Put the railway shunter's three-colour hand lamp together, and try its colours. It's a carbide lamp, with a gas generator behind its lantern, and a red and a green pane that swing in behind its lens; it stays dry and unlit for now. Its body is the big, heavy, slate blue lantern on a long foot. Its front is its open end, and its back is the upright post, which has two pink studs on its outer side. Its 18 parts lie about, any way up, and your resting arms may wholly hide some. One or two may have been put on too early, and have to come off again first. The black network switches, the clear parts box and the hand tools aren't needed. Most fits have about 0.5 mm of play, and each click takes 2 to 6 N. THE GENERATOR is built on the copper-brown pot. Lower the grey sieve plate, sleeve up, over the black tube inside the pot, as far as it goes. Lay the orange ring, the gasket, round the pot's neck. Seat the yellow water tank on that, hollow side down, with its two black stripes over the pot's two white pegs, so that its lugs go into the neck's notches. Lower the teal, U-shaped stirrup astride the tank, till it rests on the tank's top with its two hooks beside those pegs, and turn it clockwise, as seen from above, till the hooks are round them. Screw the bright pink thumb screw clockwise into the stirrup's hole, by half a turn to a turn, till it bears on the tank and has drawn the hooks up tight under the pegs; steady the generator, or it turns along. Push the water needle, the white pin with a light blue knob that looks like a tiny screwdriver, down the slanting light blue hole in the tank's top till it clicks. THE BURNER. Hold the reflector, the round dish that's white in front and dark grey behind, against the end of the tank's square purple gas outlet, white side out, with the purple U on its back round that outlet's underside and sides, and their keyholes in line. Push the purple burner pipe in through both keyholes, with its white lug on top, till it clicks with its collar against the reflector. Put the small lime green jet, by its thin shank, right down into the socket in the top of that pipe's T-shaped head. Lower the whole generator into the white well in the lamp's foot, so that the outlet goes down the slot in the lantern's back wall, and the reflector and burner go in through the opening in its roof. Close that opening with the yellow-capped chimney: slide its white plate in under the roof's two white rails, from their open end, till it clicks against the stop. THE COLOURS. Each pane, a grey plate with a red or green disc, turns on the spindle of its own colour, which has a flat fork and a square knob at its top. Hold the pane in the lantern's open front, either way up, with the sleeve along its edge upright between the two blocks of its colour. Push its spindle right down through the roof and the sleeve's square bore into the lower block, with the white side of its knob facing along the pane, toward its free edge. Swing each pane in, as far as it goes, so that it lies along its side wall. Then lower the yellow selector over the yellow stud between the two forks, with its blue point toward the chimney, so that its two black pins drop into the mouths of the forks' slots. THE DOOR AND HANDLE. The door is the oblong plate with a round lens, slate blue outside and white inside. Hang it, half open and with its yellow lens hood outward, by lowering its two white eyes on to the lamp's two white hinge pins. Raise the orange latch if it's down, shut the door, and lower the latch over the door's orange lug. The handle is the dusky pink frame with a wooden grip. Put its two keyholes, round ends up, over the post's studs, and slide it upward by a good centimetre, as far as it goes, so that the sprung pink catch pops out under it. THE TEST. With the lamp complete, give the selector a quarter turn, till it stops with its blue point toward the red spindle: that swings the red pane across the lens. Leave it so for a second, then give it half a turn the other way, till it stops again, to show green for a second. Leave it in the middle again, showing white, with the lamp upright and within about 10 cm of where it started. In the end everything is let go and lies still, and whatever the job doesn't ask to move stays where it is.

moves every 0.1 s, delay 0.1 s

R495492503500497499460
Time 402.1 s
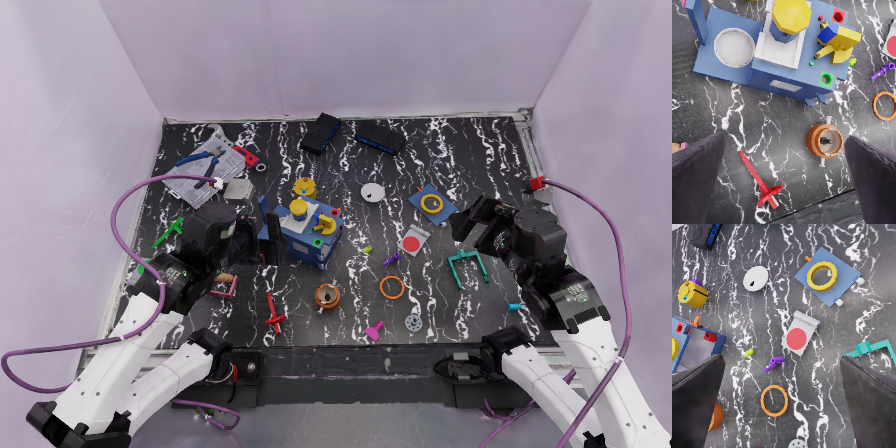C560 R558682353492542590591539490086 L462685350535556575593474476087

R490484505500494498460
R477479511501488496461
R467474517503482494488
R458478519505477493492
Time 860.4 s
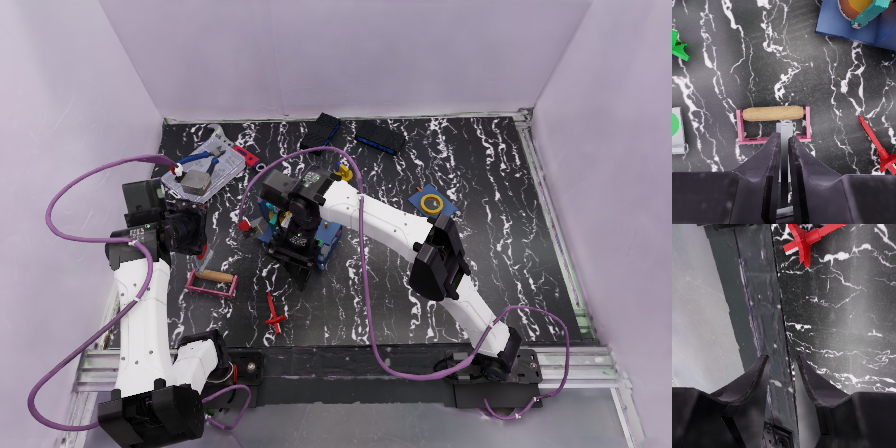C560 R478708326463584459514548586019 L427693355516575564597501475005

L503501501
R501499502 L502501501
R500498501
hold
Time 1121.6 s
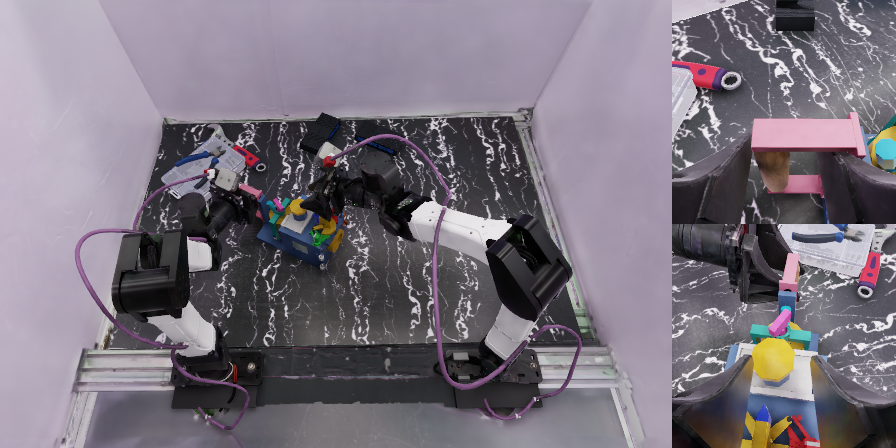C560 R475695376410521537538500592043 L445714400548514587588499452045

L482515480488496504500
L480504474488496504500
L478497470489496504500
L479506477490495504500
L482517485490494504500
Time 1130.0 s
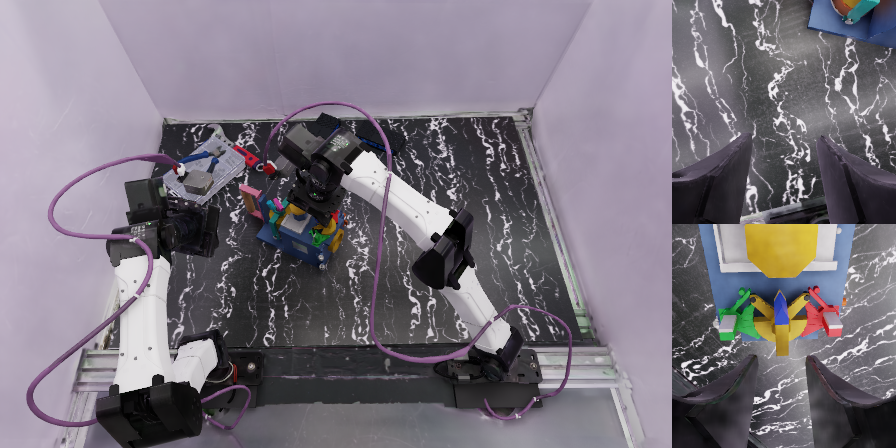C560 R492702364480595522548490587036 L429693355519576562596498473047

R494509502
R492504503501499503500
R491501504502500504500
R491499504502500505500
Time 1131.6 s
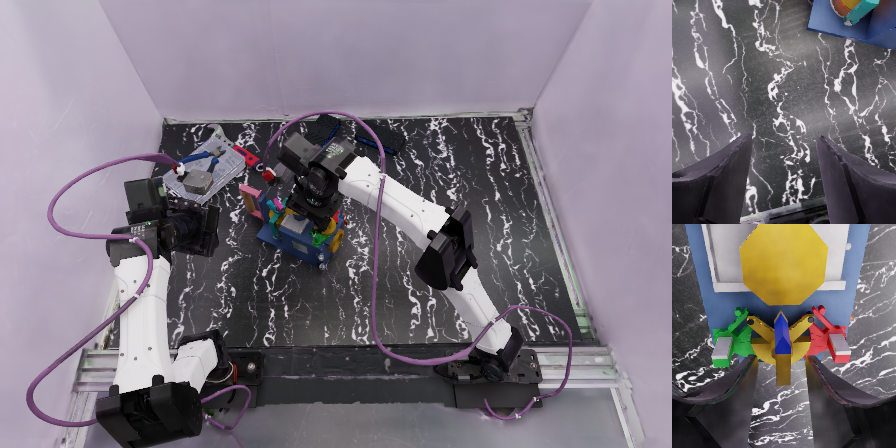C560 R491707365480595522547490588036 L429693355519576562596498474047

hold
hold
hold
hold
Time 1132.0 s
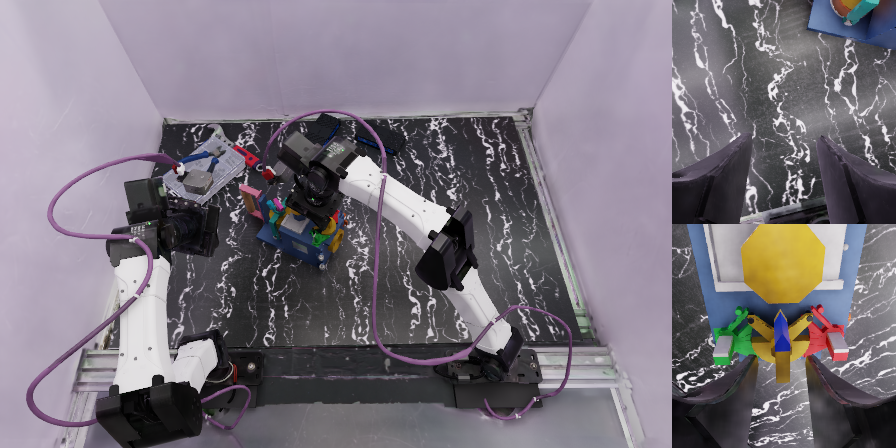C560 R490707366479595523547490587036 L429693355519576562596498474047

R500502499499500499472
R501503499499500499472
R501503499499500499481
R502506499
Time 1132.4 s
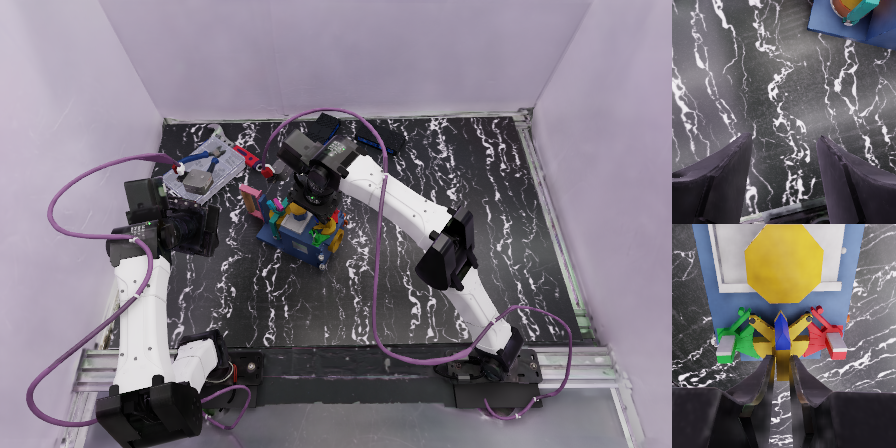C560 R490706366478595523547490588010 L429693355519576562596498474047

R502506499
R502506499
R502506499
R502506499
R503506501497508500500
R504506502494515502500
R505505503493522503500
R504505502491526504500
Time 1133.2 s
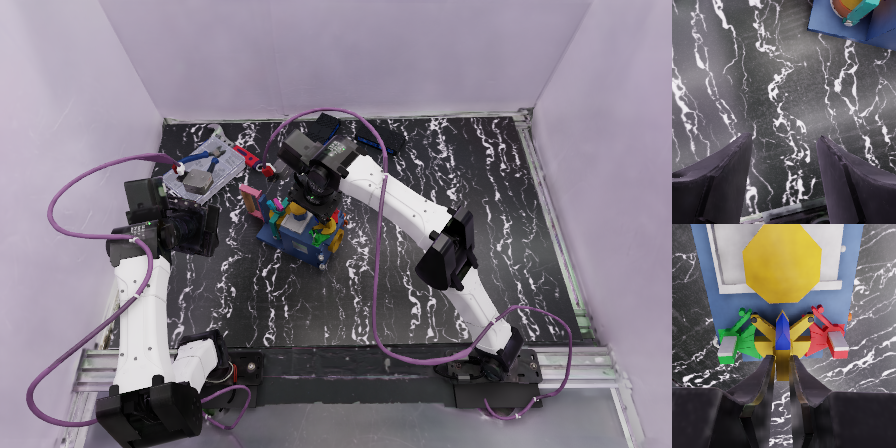C560 R490706365478595523551491585010 L429693355519576563596498474047

R503505501491528505500
R503505501490529505500
R503505501490529504500
R503505501490530504500
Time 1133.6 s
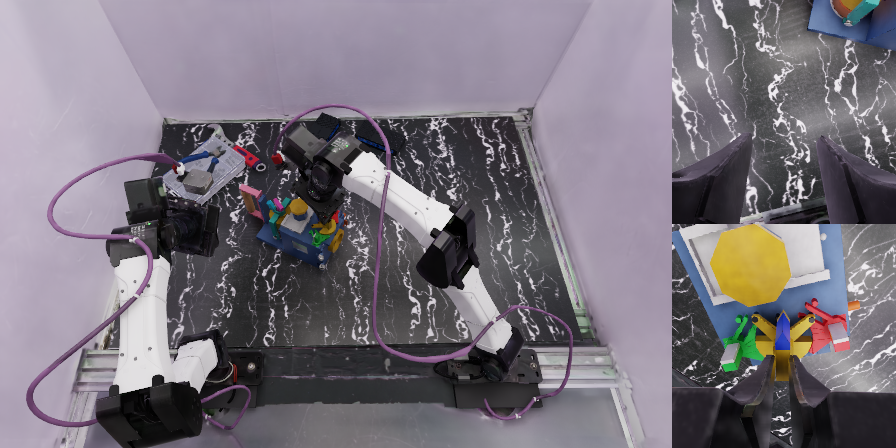C560 R489706365479595523567497574010 L429693355519576563596498474047

R503505500489530504500
R503506500489530504500
R503506500489530504500
R503506500489530504500
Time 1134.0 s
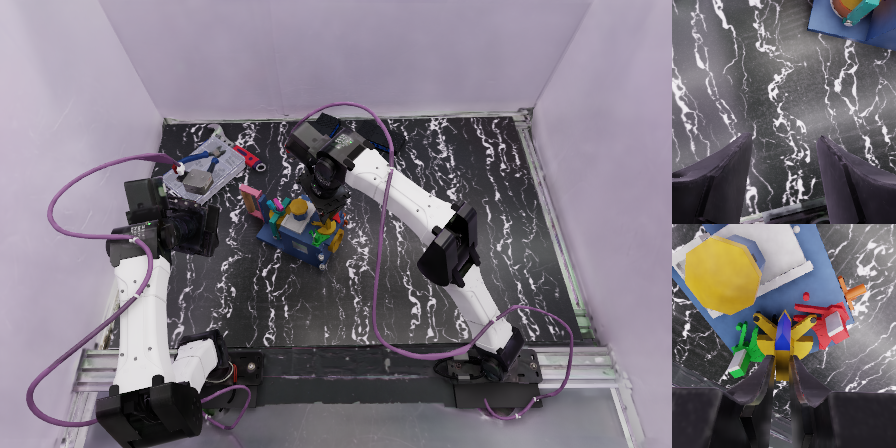C560 R488705365480595522585505552010 L429693355519576563596498474047

R503506500489531504500
R503506500488531503500
R503506499489531504500
R503506499489531504500
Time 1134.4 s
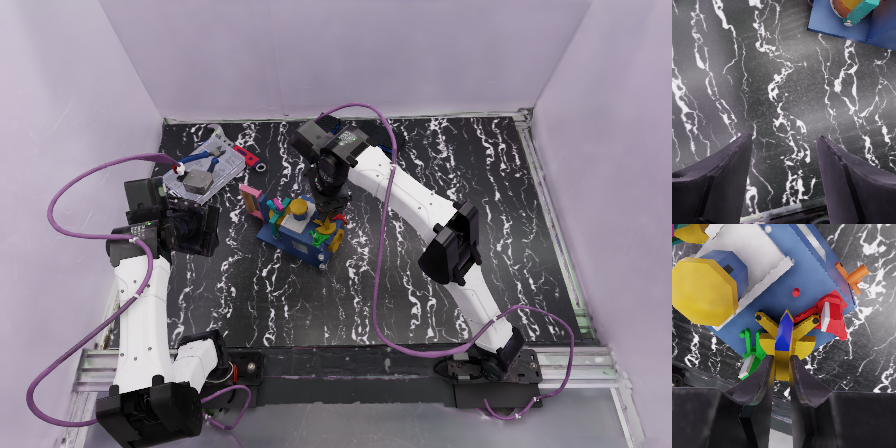C560 R487705365482596521594510532010 L429693355519576563596498474047

R503506499489531504500
R503506499489531503500
R503506499489531503500
R503506499489531503500
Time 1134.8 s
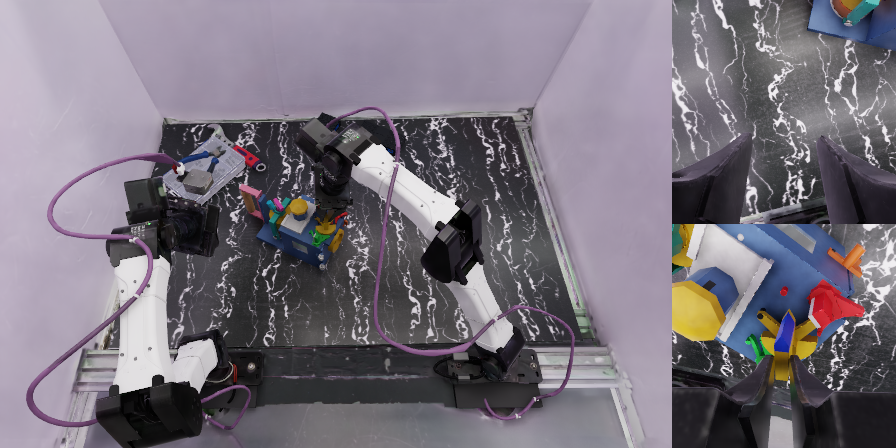C560 R486705366484597519599515507011 L429693355519576563596498474047

R503506498489531503500
R503505498489531503500
R503505498490531502500
R503505498490531502500
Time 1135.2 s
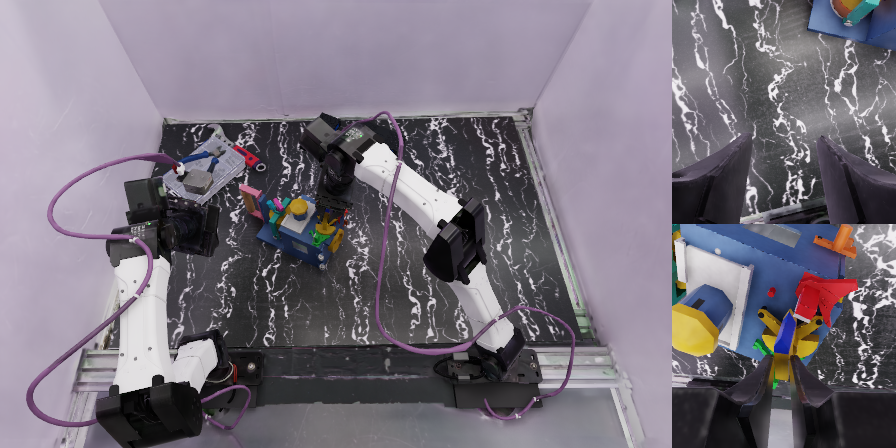C560 R485704367486598516596518477011 L429693355519576563596498474047

R502505498492524501500
R502505498494517501500
R501505499495510500500
R501505499496508500500
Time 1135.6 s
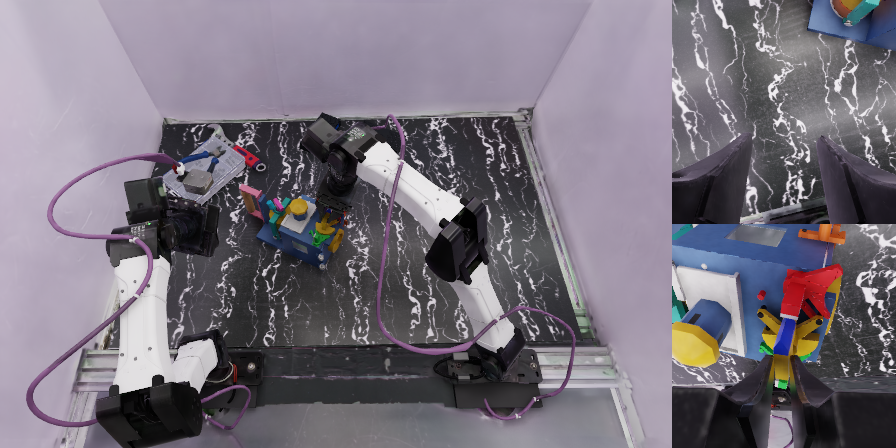C560 R485704367487598514590517460011 L429693355519576563596498474047

R501505499496507500500
R501505499497506500500
R501504499497505500500
R501504499497504500505
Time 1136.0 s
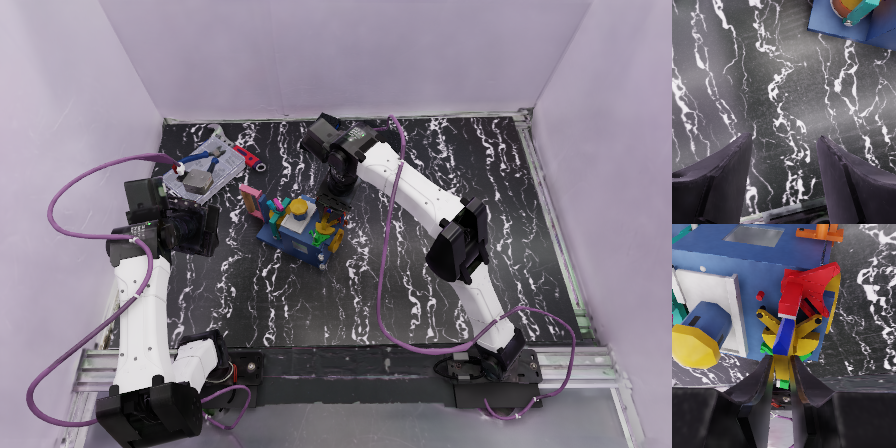C560 R485704367488598513589517457012 L429693355519576563596498474047

R501504499498503500500
R501504499
R501504499
R501504499
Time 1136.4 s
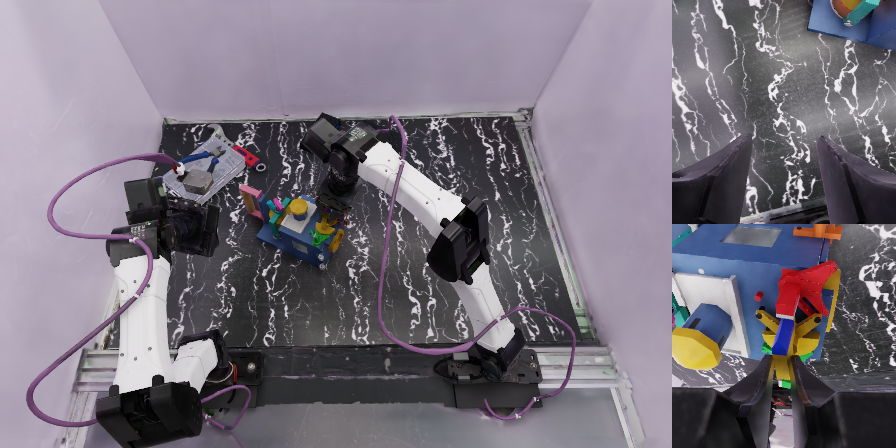C560 R484704368487598513587517454012 L429693355519576563596498474047

R501504499
R501504499
R501504499
R501504499
R501504499
R501504499
R501504499
R501504499
R501504499
R501504499
R501504499
R501504499
R501504499
R501504499
R501504499
R501504499
R501504499
R501504499
R501504499
R499503498501491498500
R497503497503483498500
R496503497505476497500
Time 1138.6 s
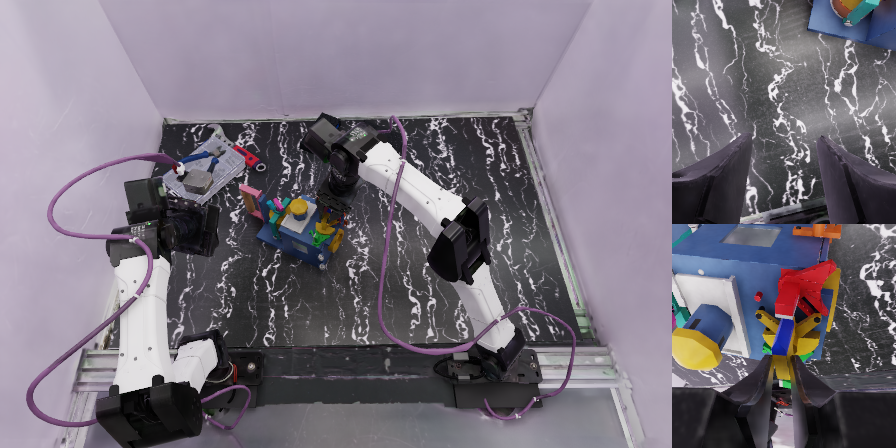C560 R484704368487598513586518453012 L429693355519576563596498474047

R497504499506470497500
R497504500508466496500
R497504500509464496500
R497504500510463495500
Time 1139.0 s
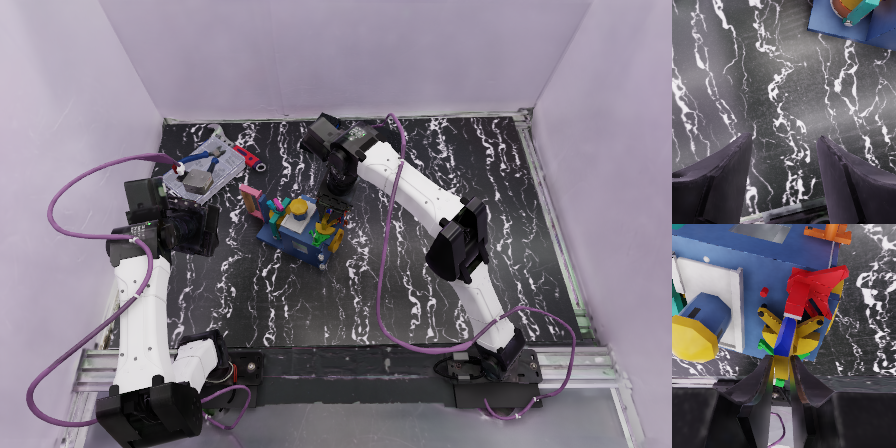C560 R485704367485598512593519468011 L429693355519576563596498474047

R497503500511462495500
R497504500512461494500
R497504500512460494500
R497504500513460494500
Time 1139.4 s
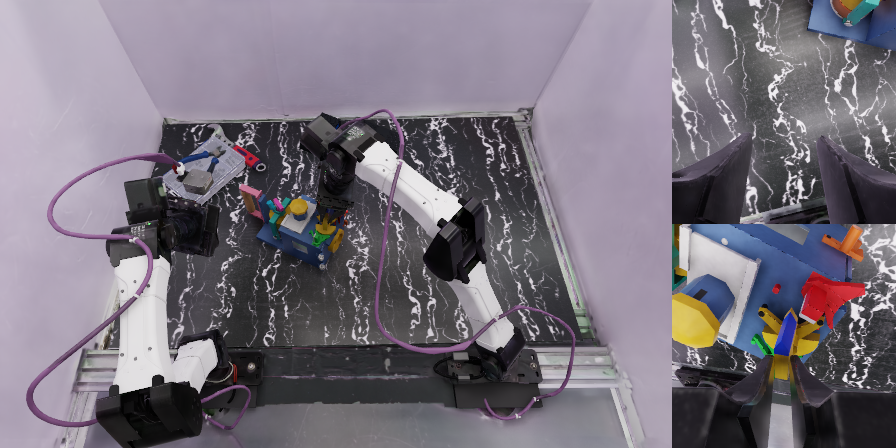C560 R485704366482597514598519493011 L429693355519576563596498474047

R497504500513460493500
R497504499513460493500
R497504499513460492500
R497504499513460492500
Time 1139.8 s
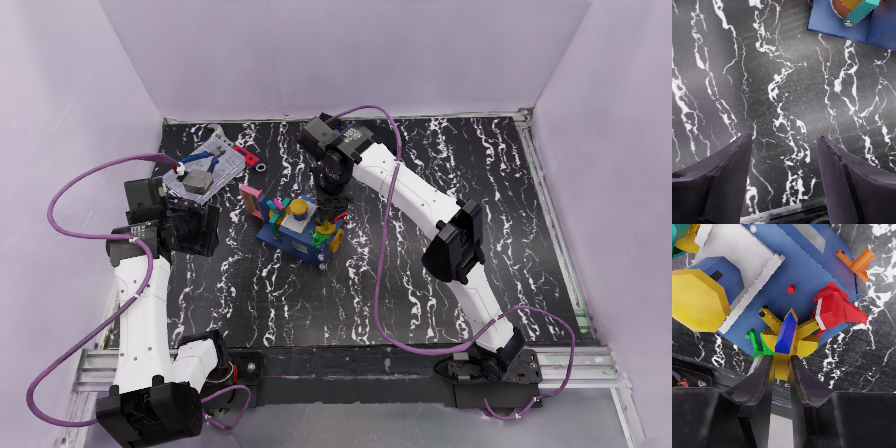C560 R486705365480596517597517520011 L429693355519576563596498474047

R497504499513461492500
R498504499513461491500
R498505499512461491500
R498505499512461490500
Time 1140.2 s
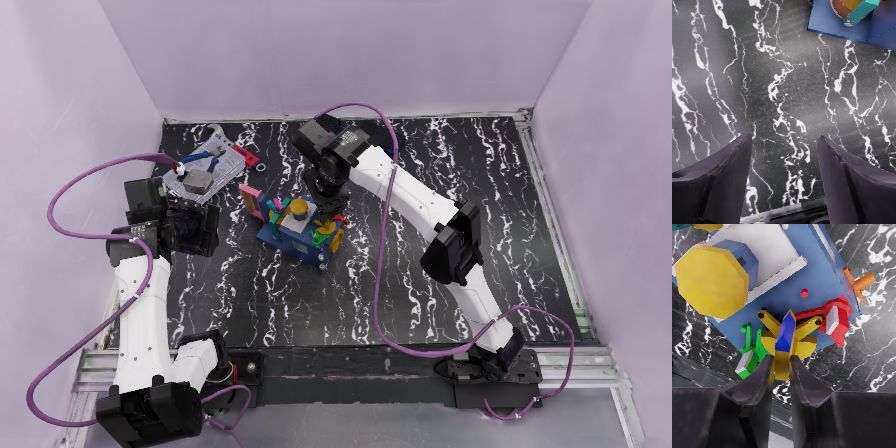C560 R487705365478596519588511546011 L429693355519576563596498474047

R498504498512461490500
R498504498511461490500
R498504498511462490500
R499504498510462490500
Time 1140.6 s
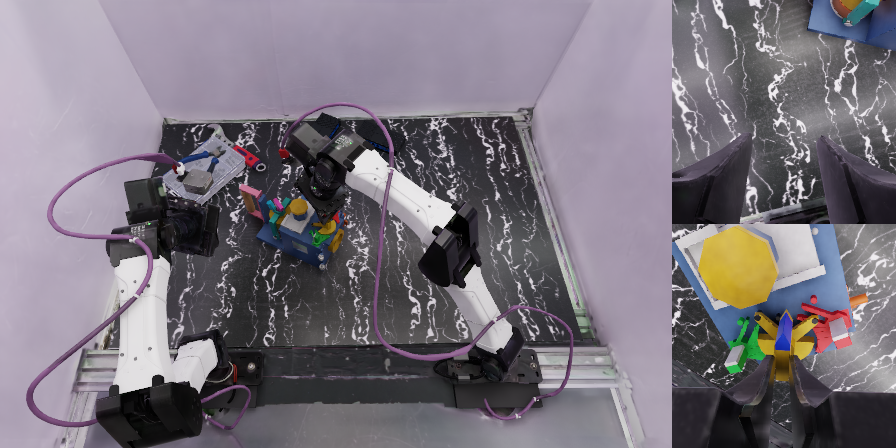C560 R489706365477595521573502568010 L429693355519576563596498474047

R499504499510462489500
R499505498509462489500
R499504498509463489500
R500505498509463489500
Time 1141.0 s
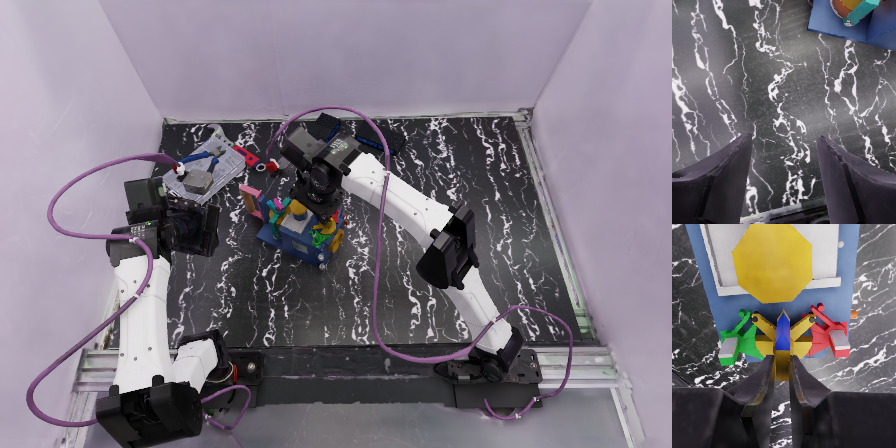C560 R490706365477595521552494585010 L429693355519576563596498474047

R500505498509462488500
R500505498508462488500
R500505498508462488500
R500505498508462488500
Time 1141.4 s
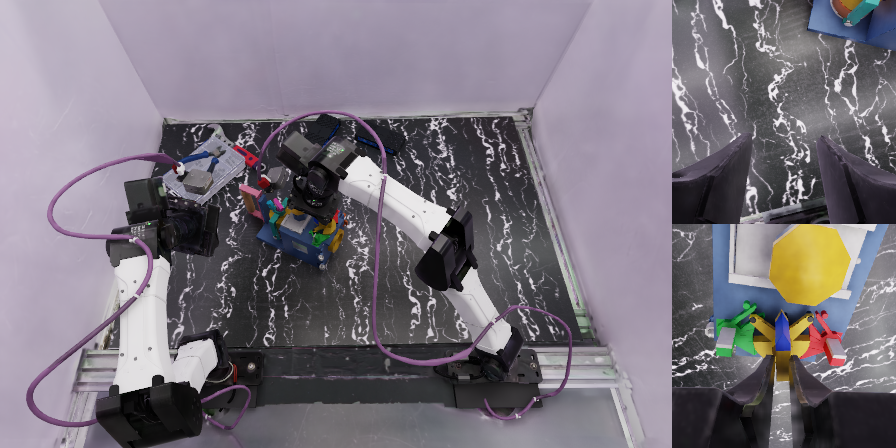C560 R491706366476595520528487595010 L429693355519576563596498474047

R500505498508462488500
R500505498508461488500
R500505498508461488500
R501505498508461488500
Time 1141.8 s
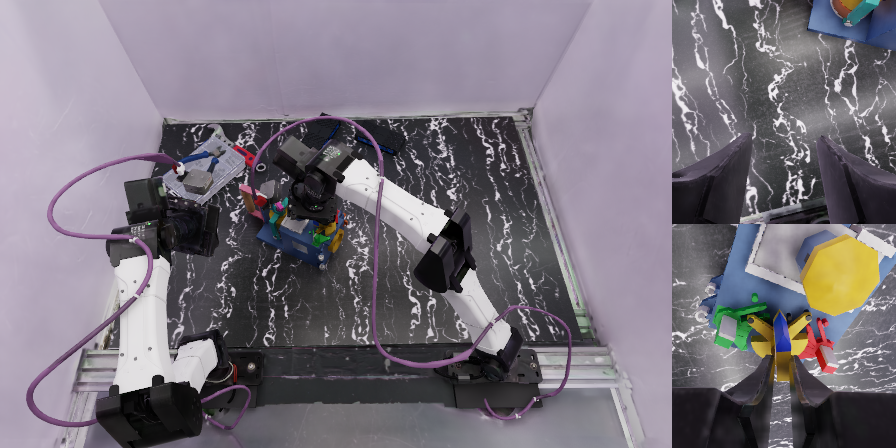C560 R492706367477596518502482598011 L429693355519576563596498474047

R501505497508461489500
R501505498507462489500
R501505498507462489500
R502505498507462489500
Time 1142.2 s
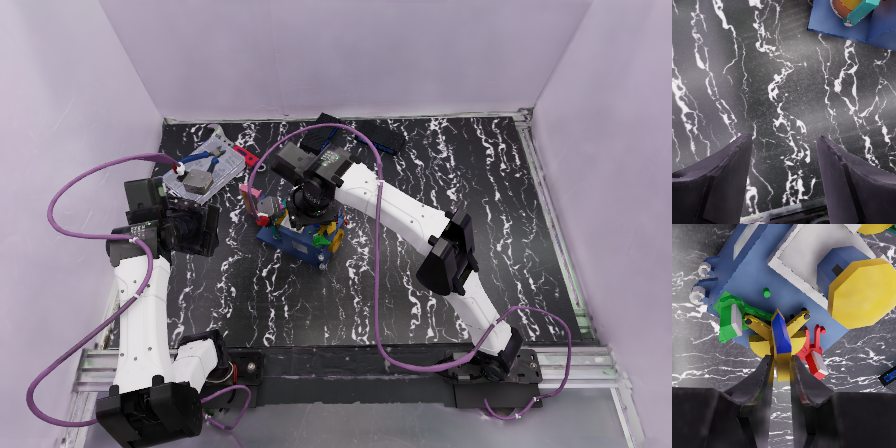C560 R492706368478596517475477594011 L429693355519576563596498474047

R502505498507461489500
R502504498506461489500
R502504499506461488500
R503504499506461489500
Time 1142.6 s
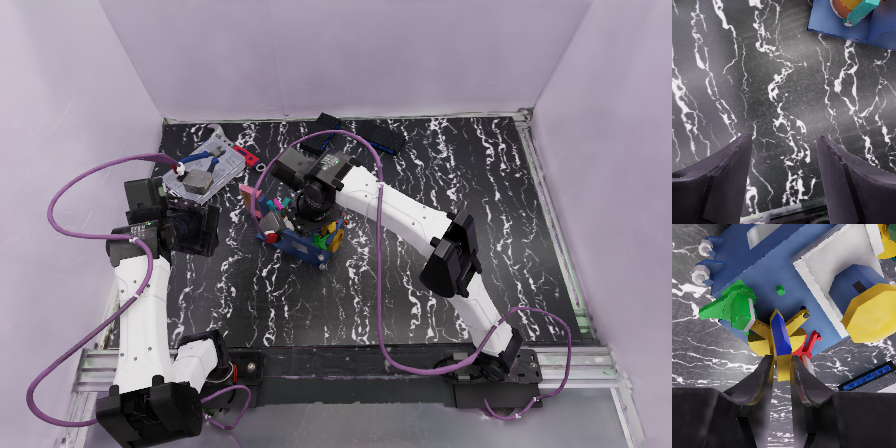C560 R492706369478596516453475585011 L429693355519576563596498474047

R503504498506461489500
R503504499506461490500
R503504499505462490500
R502504500504470491500
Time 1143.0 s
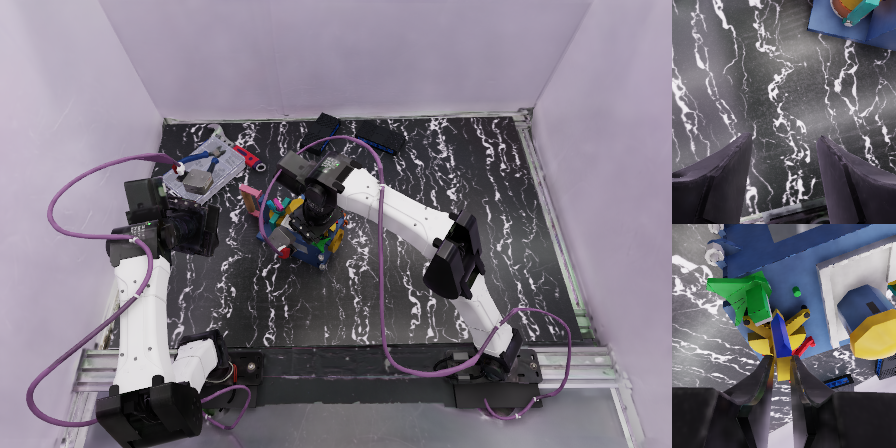C560 R493706370480597513428476565011 L429693355519576563596498474047

R502503500503478493500
R502503500502484494500
R502503500502488495500
R501503500502489495500
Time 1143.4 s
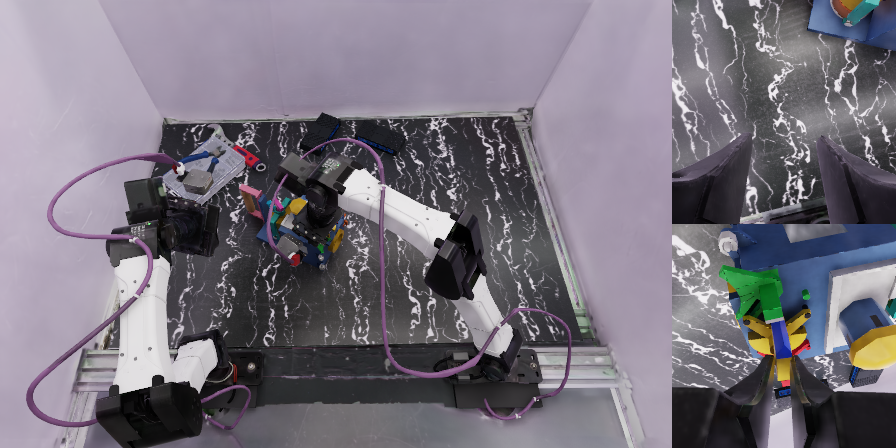C560 R492706371481597512419478554011 L429693355519576563596498474047

R501503500502490495500
R501503500502491496500
R501503500502492496500
R500503500501493497500
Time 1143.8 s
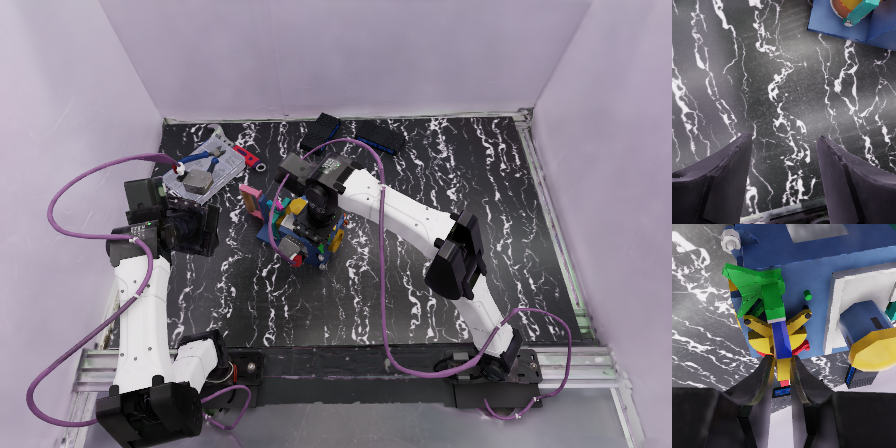C560 R492706371482598512417478552011 L429693355519576563596498474047

R500503500501494497500
R500503500501495498500
R499502501501496498500
R499502501501497499500
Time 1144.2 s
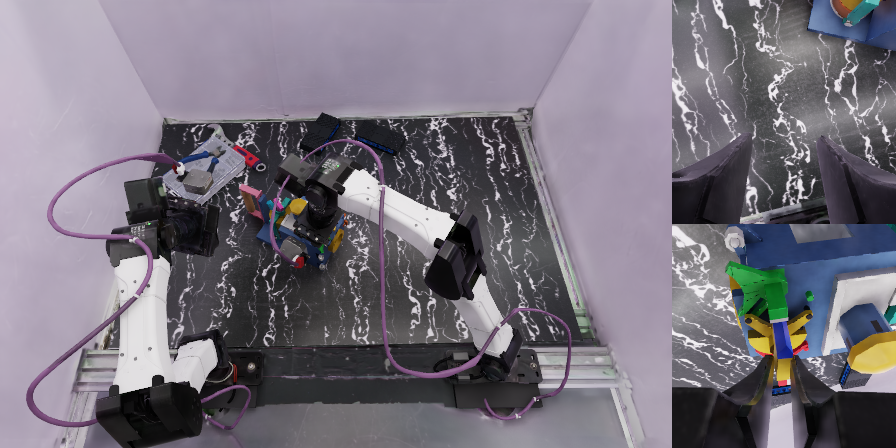C560 R492705371482598512415479548012 L429693355519576563596498474047

R500502500
R499502501
R500503500
R500503500
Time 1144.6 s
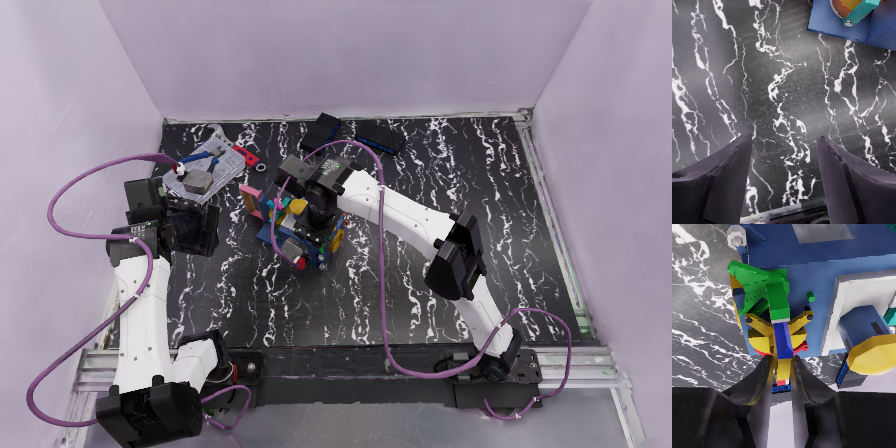C560 R492705371483598512414479546012 L429693355519576563596498474047

R500503500
R500502500
R500503500
R500503500
R500503500
R500502500
R500502500
R501502500
R500503500
R500503500
R500502500
R500502500
R500502500
R500502500
R500503500
R500502500498505500500
R500502500498509501500
R500502500498514501500
R499502500498518502500
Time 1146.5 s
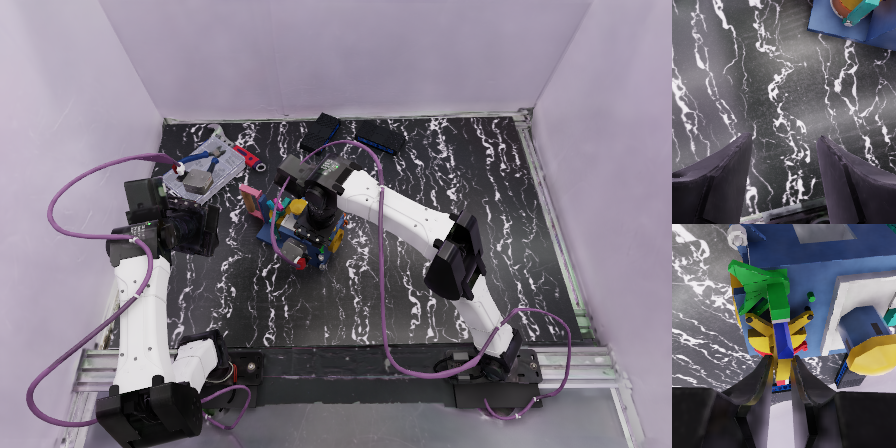C560 R492705371483598512414480546012 L429693355519576563596498474047

R499502501497525504500
R499502502496530506500
R500502503495534507500
R500501503495537508500
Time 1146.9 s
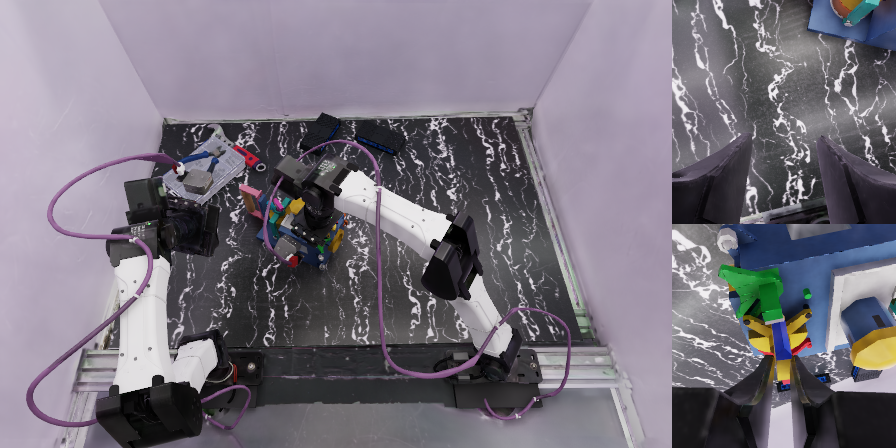C560 R493706371485598514421479557011 L429693355519576563596498474047

R500501503494539509500
R499501502494539509500
R499502501494540510500
R498502501493540510500
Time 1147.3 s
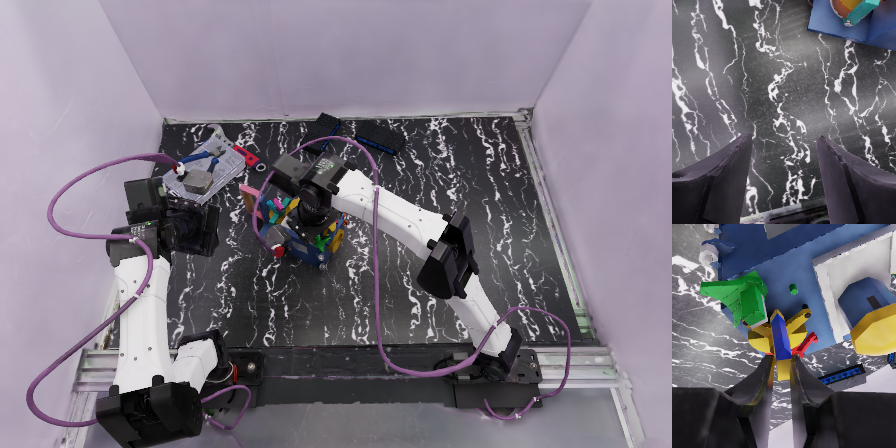C560 R493706370484597517436477573011 L429693355519576563596498474047

R498502501493541511500
R498501501492541512500
R499501501492541512500
R499501502491541513500
